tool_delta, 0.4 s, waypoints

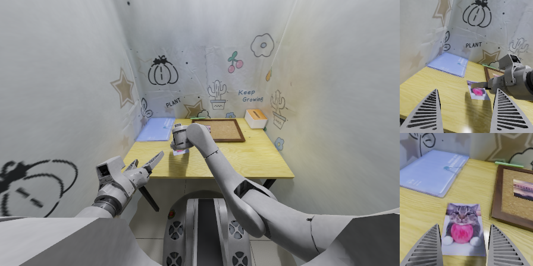R -139 524 531, -21 74 64, 95 0 31, 105. L -237 400 326, 0 37 93, 95 -29 11, 119. Camera 572, -1 63 78, 100 2 0

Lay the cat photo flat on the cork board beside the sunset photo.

R500497546500501500501 L500500500500500500501
